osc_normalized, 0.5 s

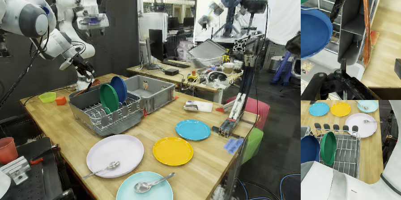R 521 571 208, 45 -23 -86, -30 87 -38, 75. Camera 237 -534 530, 50 75 -44, 81 -58 -6

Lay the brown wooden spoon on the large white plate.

[0.107, -0.060, -0.233, 0.019, -0.026, 0.000, -0.26]
